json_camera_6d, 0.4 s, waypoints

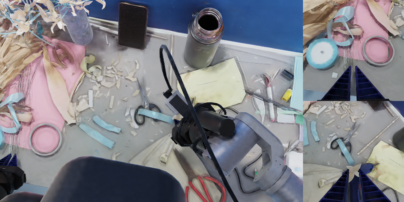R 74 42 1086, -37 -18 91, 69 -70 15, 23. L -368 147 1098, 4 -49 87, 100 5 -1, 12. Camera 1151, 0 -22 -98
{"right": {"position": [0.074, 0.042, 1.086], "rotation": [-0.615, -0.687, -0.387, 0.693, -0.705, 0.149], "gripper": 0.023}, "left": {"position": [-0.368, 0.147, 1.098], "rotation": [0.040, -0.870, -0.491, 0.998, 0.054, -0.015], "gripper": 0.012}}

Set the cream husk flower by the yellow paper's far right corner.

{"right": {"position": [0.215, -0.021, 1.105], "rotation": [-0.372, -0.823, -0.428, 0.887, -0.452, 0.097], "gripper": 0.016}, "left": {"position": [-0.368, 0.147, 1.098], "rotation": [0.040, -0.870, -0.492, 0.998, 0.055, -0.016], "gripper": 0.012}}
